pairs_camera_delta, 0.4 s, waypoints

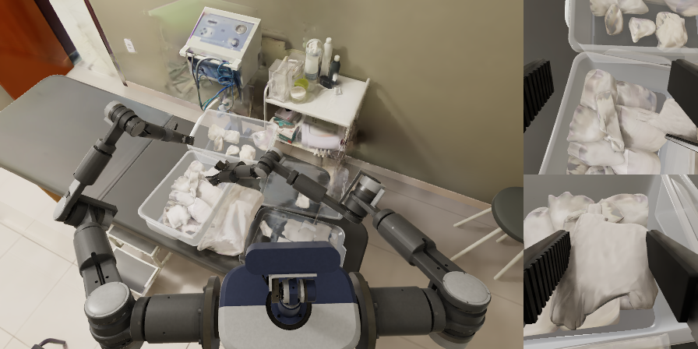R -205 -5 1308, -61 2 79, 55 -71 45, 52. L -303 -134 1212, 15 0 99, 97 20 -15, 73. Camera 1276, -2 -56 -83

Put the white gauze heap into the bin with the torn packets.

R: position x=-25 y=+51 z=+39 rotation rx=+1.5 ry=-8.8 rz=-1.9 grip=-4 | L: position x=+2 y=+1 z=+2 rotation rx=-0.2 ry=+0.0 rz=+0.0 grip=+2
